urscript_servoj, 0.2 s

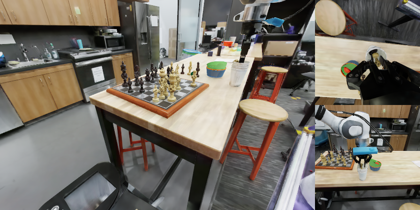R joints 8 -3 -50 -126 -2 125 -60, 387 -355 133, 0 0 -100, -31 95 0, 30. Camera 156 423 273, 65 -58 -49, -68 -74 -2
servoj([0.1360, -0.0608, -0.8743, -2.2069, -0.0274, 2.1882, -1.0447])
rq_move(168)

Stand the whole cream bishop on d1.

servoj([0.1369, -0.1025, -0.8640, -2.1711, -0.0655, 2.1251, -1.0130])
rq_move(167)
